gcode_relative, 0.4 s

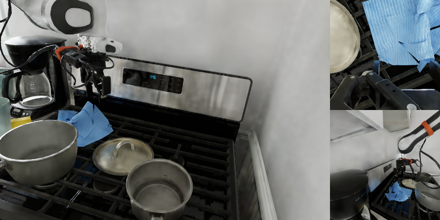R 644 -117 169, 2 3 -100, 28 96 3, 74. Camera 124 -605 474, 83 35 -43, 43 -90 10

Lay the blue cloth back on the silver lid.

G91 G1 X4.8 Y10.1 Z-5.3 A-0.1 B0.2 C0.0 S74.3
